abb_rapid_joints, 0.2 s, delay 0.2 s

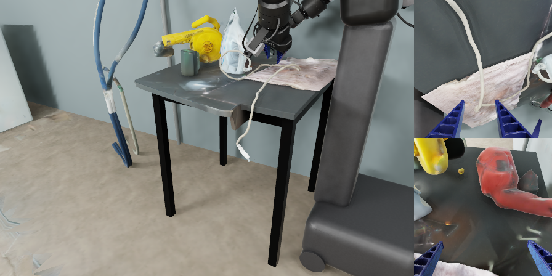R joints 25 -11 8 -135 -12 49 -93, 334 -212 126, 79 13 -60, 15 -99 -2, 103. L joints -32 97 -78 -136 53 15 -45, 185 192 121, 18 -48 -86, 93 -21 31, 40. Camera -182 1142 357, 49 -73 -47, -84 -55 -3
T_ROB_R: MoveAbsJ [25.0,-11.3,7.9,-135.0,-12.3,49.2,-93.0], vmax, fine, tool0;
T_ROB_R: g_MoveTo 103.4;
T_ROB_L: MoveAbsJ [-31.6,96.9,-78.1,-136.3,53.4,15.5,-44.7], vmax, fine, tool0;
T_ROB_L: g_MoveTo 39.7;

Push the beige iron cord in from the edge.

T_ROB_L: MoveAbsJ [-31.9,98.9,-80.4,-134.2,59.0,12.7,-41.6], vmax, fine, tool0;
T_ROB_L: g_MoveTo 39.8;
